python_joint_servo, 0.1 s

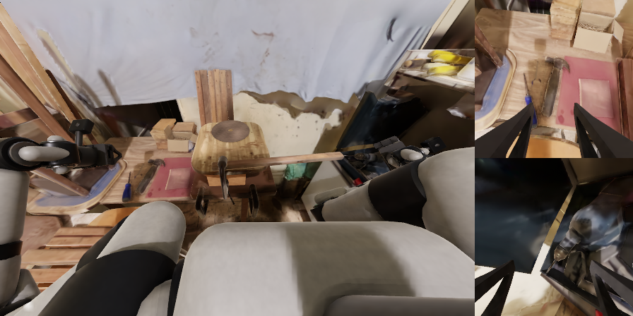R joints -13 -7 69 -113 21 61 -4, 480 -584 200, 76 -51 -40, -64 -51 -57, 89. L joints 31 61 74 -124 79 74 -2, 410 514 252, 71 13 -69, 18 -98 0, 47. Torso joints 669. Base. Camera 62 60 585, 71 0 -71, -1 -100 0
right.servo_j([-0.224, -0.124, 1.208, -1.970, 0.369, 1.069, -0.069])
right.gripper.move(0.089)
left.servo_j([0.549, 1.057, 1.285, -2.158, 1.379, 1.294, -0.029])
left.gripper.move(0.047)
torso.move(0.669)
base.move(0.000, 0.000, 0.000)

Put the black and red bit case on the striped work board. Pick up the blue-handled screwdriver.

right.servo_j([-0.233, -0.145, 1.257, -1.962, 0.368, 1.035, -0.027])
left.servo_j([0.620, 1.056, 1.302, -2.157, 1.392, 1.235, -0.019])
left.gripper.move(0.048)
